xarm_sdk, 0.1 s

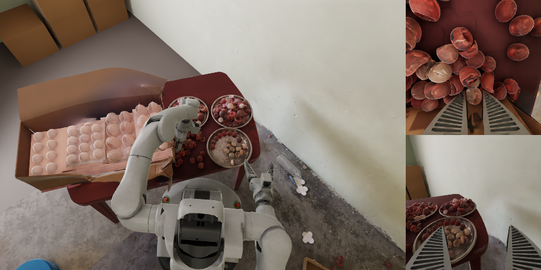R 360 -268 202, 94 -2 -35, -3 -100 0, 119. L 496 167 26, -25 22 -94, -95 -26 19, 29. Camera -152 -1 1328, 50 1 -87, 7 -100 2
right.set_servo_cartesian([360.1, -268.1, 201.8, -179.4, -69.6, -2.1])
right.set_gripper_position(844)
left.set_servo_cartesian([495.8, 167.2, 26.1, 168.4, 15.8, -78.1])
left.set_gripper_position(205)

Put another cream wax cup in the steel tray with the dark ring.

left.set_servo_cartesian([496.0, 167.0, 26.5, 168.5, 15.8, -78.2])
left.set_gripper_position(161)
